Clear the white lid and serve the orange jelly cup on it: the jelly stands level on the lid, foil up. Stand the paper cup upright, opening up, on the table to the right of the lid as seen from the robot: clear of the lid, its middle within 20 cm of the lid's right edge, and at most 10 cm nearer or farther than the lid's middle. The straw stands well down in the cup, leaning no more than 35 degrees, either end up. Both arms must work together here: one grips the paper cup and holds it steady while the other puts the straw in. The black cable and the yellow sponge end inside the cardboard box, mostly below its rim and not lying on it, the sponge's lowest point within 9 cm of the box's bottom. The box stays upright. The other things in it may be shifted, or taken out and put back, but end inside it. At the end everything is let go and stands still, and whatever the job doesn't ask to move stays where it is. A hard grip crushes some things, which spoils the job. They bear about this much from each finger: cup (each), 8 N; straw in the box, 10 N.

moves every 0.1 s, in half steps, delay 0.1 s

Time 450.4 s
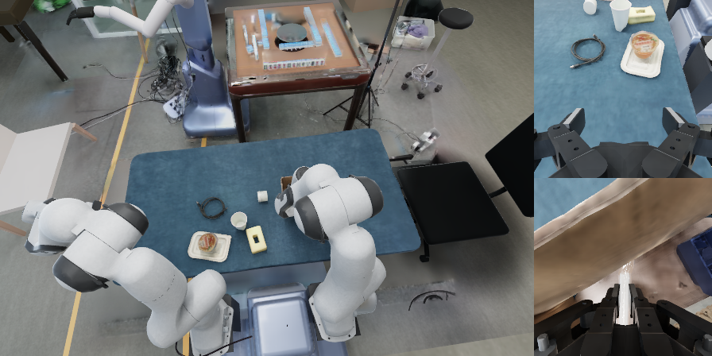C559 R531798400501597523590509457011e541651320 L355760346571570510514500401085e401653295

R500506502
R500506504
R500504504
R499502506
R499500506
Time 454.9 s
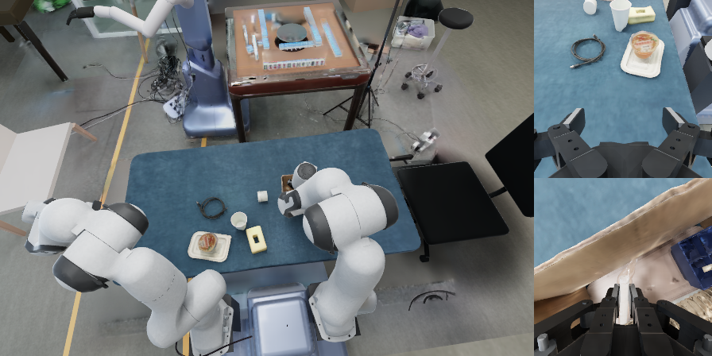C559 R531788401500597526589512457011e546646311 L355760346571570510514500401085e401653295

R499484508502498498500
R501478508
R501474508
R501470506
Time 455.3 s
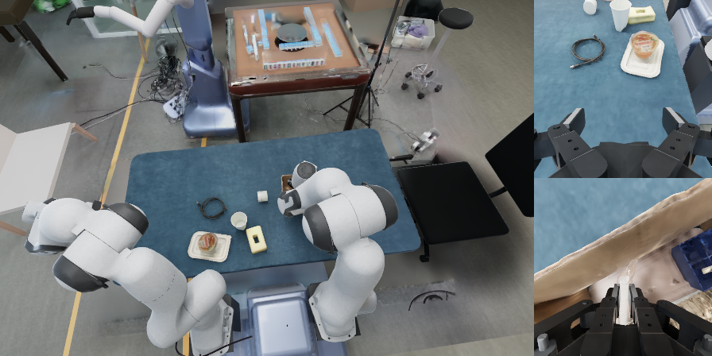C559 R531787402500596526589512457011e546646311 L355760346571570510514500401085e401653295

R502466504
R502462502
R502458498500494502500
R500454496
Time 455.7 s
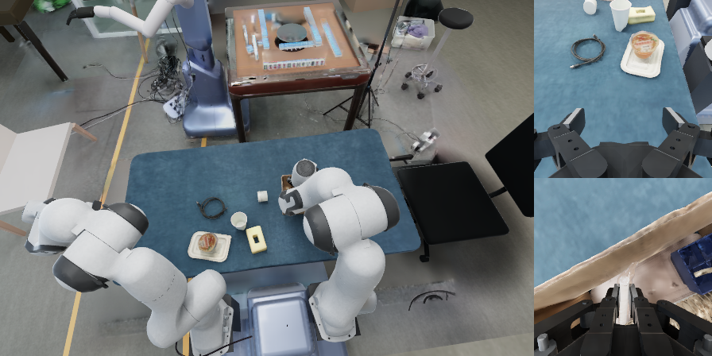C559 R531784403501596526589511457011e547646310 L355760346571570510514500401085e401653295

R500452496
R502452496
R503452494
R503454494
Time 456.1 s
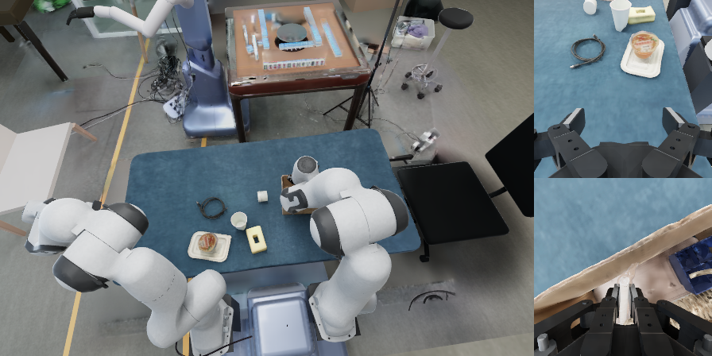C559 R531780404500597526590511458011e551644307 L355760346571570510514500401085e401653295

R503454494504496502500
R502454496504496502500
R503454494
R505456495
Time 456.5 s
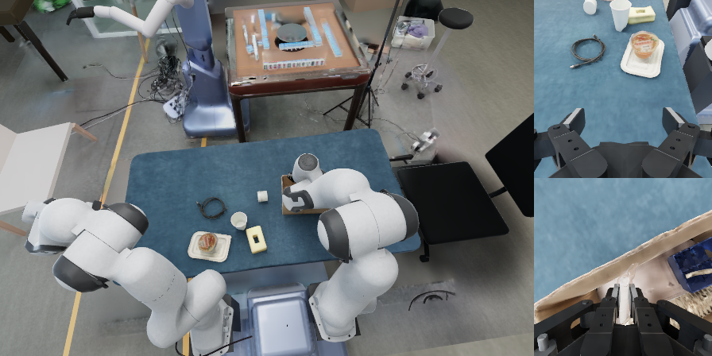C559 R531776404500596526590512458011e555643304 L355760346571570510514500401085e401653295

R507456495
R508462497
R510470497
R510478497
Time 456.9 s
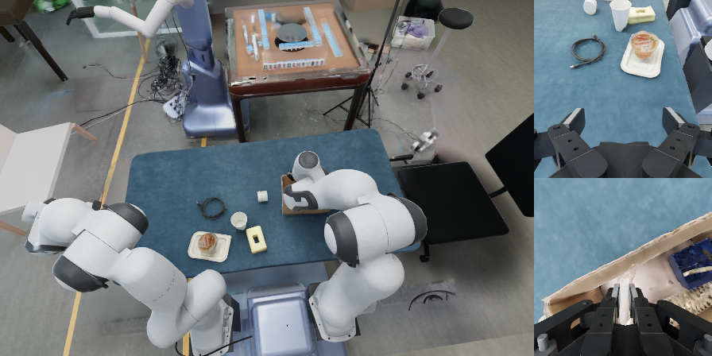C559 R530772404499597526590512458011e558642302 L355760346571570510514500401085e401653295

R510482497
R510484497
R509486495
R507488495
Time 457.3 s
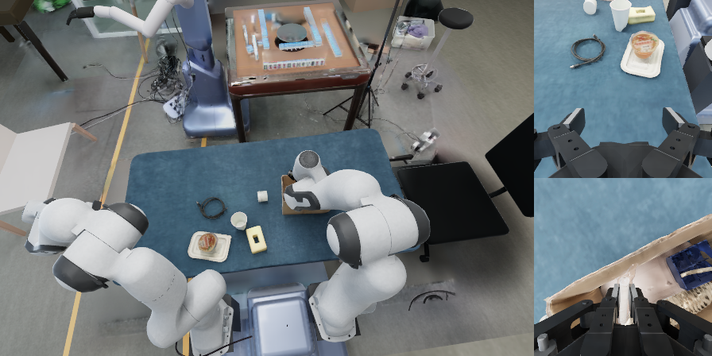C559 R531771404500596527590512459011e559642301 L355760346571570510514500401085e401653295

R503494494
R499500492
R499504494
R498506496
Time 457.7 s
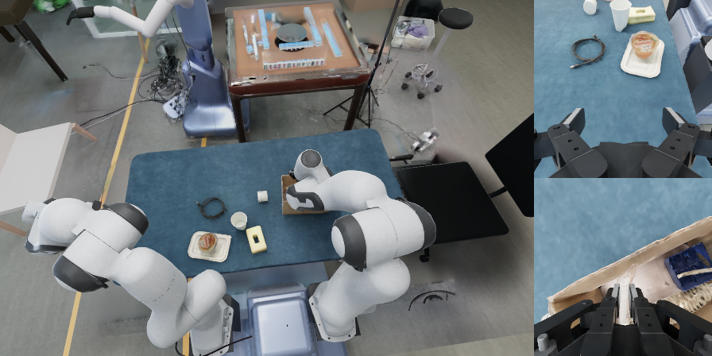C559 R532769403499596527590513459011e561642300 L355760346571570510514500401085e401653295

R498504500
hold
R498502504
R498502504
R498502504
R498502504
R498502504
R498502504
R498502504
R498502504
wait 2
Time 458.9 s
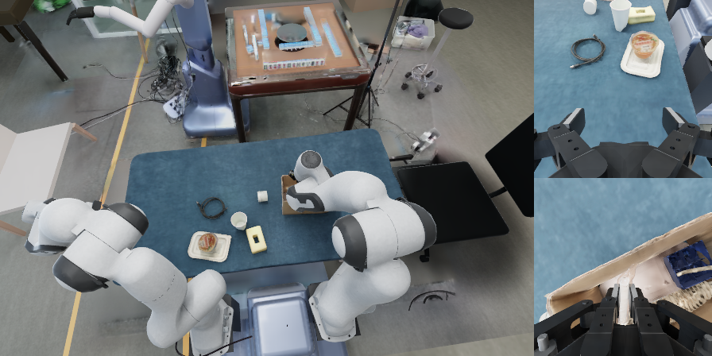C559 R532770403499596527590513459011e561642299 L355760346571570510514500401085e401653295

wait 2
R500488500 L514500504
R500474500 L528500505
R500450498 L557502511500500496500
R499430494 L585504514501500492500
R501430490 L583500514501498494500
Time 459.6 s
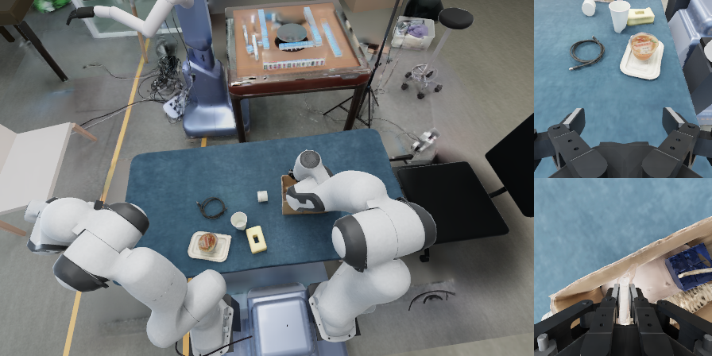C559 R531767404499596528591512460011e563641298 L359761347572569508512499401085e403653295

R504418486 L591498517503494494500
R506412483 L597494517503492494500
R508406481 L605492518503492492500
R508422481 L585492514503492494500
